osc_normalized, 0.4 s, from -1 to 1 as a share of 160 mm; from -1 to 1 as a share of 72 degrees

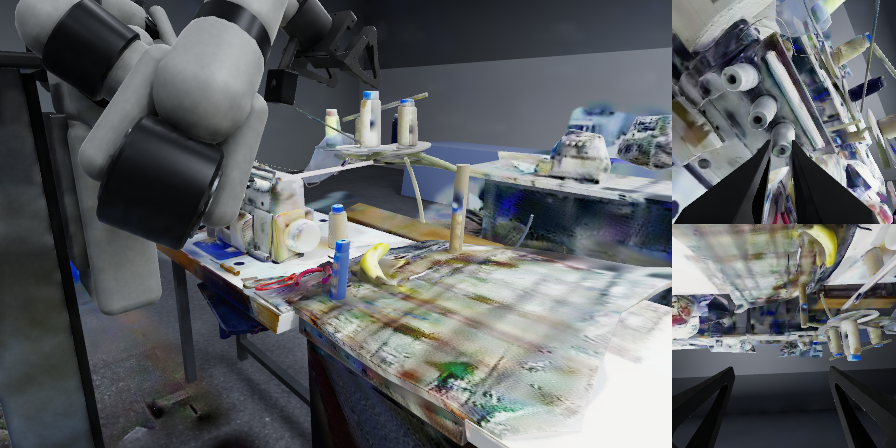R 275 -252 416, 78 2 -62, 0 100 4, 89. L 342 195 195, 94 15 -30, 34 -53 78, 19. Camera -171 -732 388, 63 73 -28, 76 -65 0

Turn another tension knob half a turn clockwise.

[0.000, 0.000, 0.000, 0.000, 0.000, 0.000, -0.98, 0.012, -0.010, 0.007, -0.005, 0.001, -0.004, 0.23]
